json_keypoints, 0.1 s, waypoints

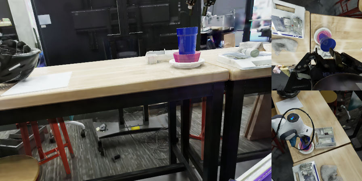R 477 -76 216, 22 1 -98, 32 95 8, 56. Camera -78 578 173, 82 -48 -32, -53 -85 -8
{"arm": {"points": [451.4, -77.3, 332.7, 465.5, -111.7, 212.5, 489.5, -40.0, 218.7]}}

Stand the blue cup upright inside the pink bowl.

{"arm": {"points": [447.8, -80.8, 357.8, 455.0, -130.5, 236.3, 488.5, -28.8, 244.2]}}
